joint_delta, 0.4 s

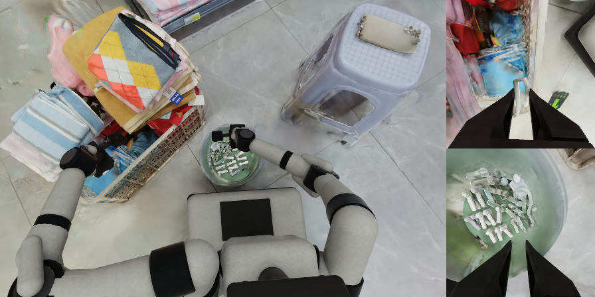R joints -26 9 -62 -74 -30 49 -55, 419 9 117, 0 9 -100, 100 -3 0, 23. L joints -61 93 -71 -105 21 36 -57, 308 462 379, -3 -2 -100, -77 -64 4, 24. Camera 137 86 1249, 22 -2 -98, -8 -100 0

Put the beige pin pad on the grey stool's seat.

R522484519521470487502499 L505489513523498497487494
